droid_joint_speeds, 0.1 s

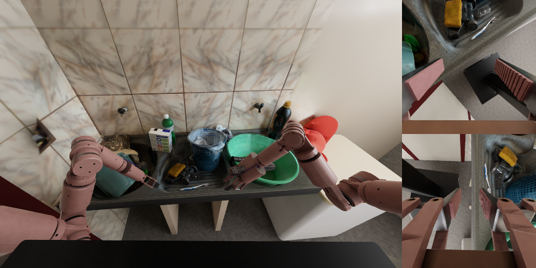R joints -58 75 76 -111 55 104 -42, 387 -118 269, 7 48 -88, 99 8 12, 32. L joints -104 -104 124 -136 -4 127 -24, 401 227 254, 23 -28 -93, -49 -86 13, 81. Torso joints 252. Base. Camera 56 -1 824, 77 0 -63, 0 -100 0

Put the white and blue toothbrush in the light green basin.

[0.00, 0.00, 0.00, 0.00, 0.00, 0.00, 0.00, 0.60, 0.00, 0.00, 0.00, 0.00, 0.00, 0.00, 0.00, 0.00, 0.000, 0.047, 0.005, 0.00]
